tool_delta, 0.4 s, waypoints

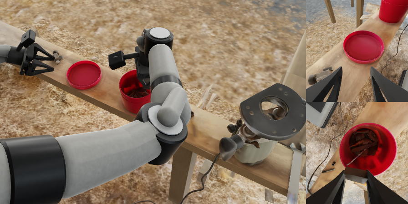R -19 783 635, -10 99 -2, -14 0 99, 35. L -342 860 769, 88 46 11, 13 -1 -99, 47. Camera 921, 0 82 58, 100 0 0

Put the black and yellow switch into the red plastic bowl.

R515509501500503499465 L503503505497499502501
